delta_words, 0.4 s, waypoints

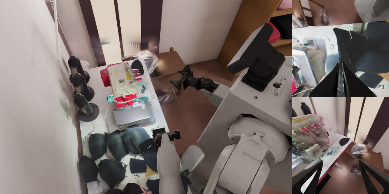R 182 986 754, -74 33 58, 63 3 78, 89. L 71 1079 403, -6 92 39, 21 39 -90, 9. Camera 1191, 0 85 53, 100 0 0

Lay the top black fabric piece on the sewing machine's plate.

R up 2 L up 2 away 2 tipaway 1 close 9
